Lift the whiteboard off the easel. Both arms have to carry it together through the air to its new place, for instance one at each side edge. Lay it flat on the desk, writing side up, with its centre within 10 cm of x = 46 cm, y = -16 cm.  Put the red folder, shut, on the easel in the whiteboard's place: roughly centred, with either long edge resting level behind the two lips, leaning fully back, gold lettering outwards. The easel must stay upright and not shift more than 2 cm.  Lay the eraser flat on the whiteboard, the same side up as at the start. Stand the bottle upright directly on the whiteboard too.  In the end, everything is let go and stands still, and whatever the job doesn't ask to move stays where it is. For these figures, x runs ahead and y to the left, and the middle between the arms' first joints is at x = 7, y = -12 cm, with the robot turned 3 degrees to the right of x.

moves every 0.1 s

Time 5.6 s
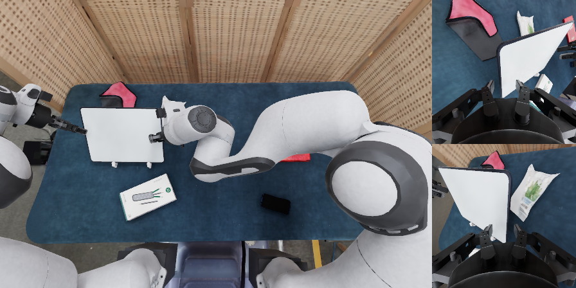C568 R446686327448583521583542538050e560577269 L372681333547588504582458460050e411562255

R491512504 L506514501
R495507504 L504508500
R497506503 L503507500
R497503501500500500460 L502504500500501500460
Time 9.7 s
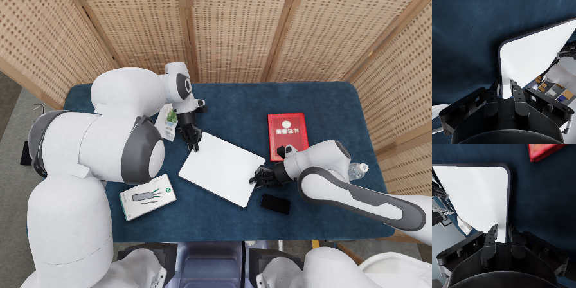C568 R535708290435574485574557464028e630597218 L474709325517567428574443464028e446588282

R504494498500500501515 L496494503500500500515
R508496494499500500508 L491495505500500500508
R507498494 L492498504
R502499496 L496500502
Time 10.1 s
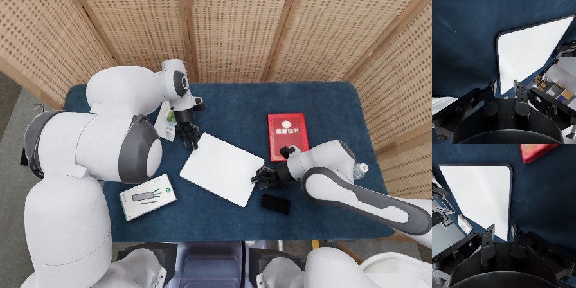C568 R538707289435574485573557463039e631597215 L472707326518567428574443465039e446587282

R499499498
hold
L498500501
hold
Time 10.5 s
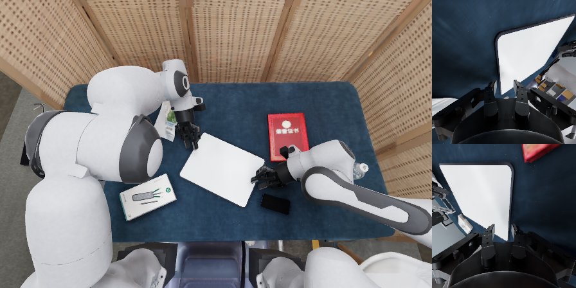C568 R537707289435574485573557463039e630596215 L472707326517567428574443464039e446587282

hold
hold
hold
hold
R503487499 L498485501
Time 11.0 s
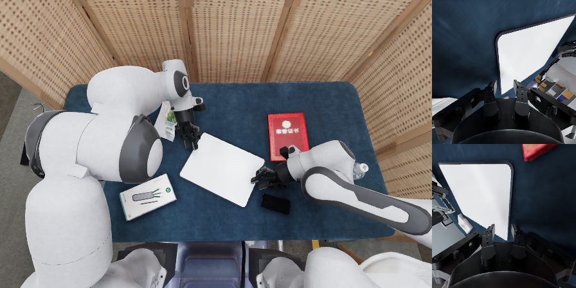C568 R537706289435574485573557463039e630595214 L472707326517567428574443464039e446586281

R506473499 L496471502
R517469522501497493500 L523472495504494499500
R525476545502495486500 L552486486508487498500
R525485565502493481461 L573502477511485497461
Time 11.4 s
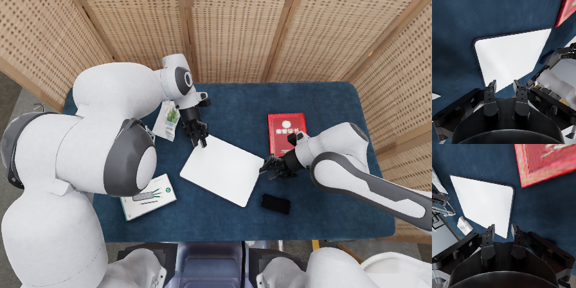C568 R545696300445582485582548469037e626589215 L485698324526572435576444468038e447578274

R521488567501493481461 L571503478511485498461
R525491563501494482465 L567500483511484498464
R529492563501495483475 L566501482510484497474
R528495563502494482484 L568503482511484497484
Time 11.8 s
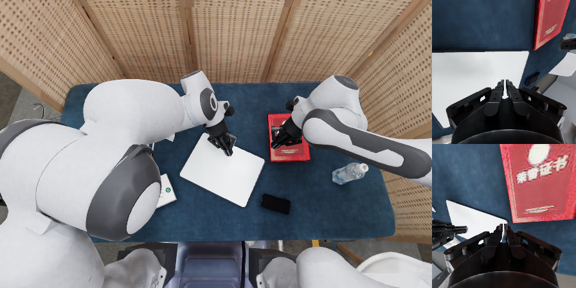C568 R556692326470594483594526478003e615582236 L514699316541579454580445477004e453569264

R526497565502494481494 L569502483511484497494
R527502565502494480500 L569502485511484498500
R529507565502494480500 L569504486511484497500
R528517563502493479500 L568507491512483497500
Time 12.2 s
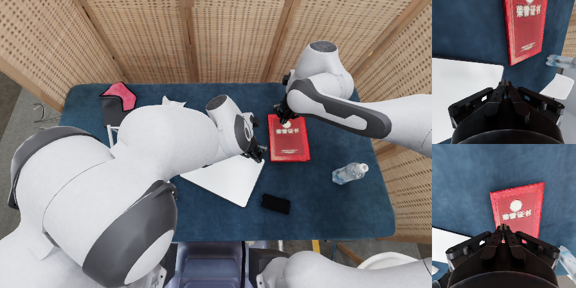C568 R567692352500599485599499488001e602583256 L543700310552583478582445487001e461568258

R527524562502493478499 L568509493511482497499
R523527554502494480499 L561509496510485497499
R520526546502495483499 L554508498509487497499
R516518532501497488499 L537506502507490498499
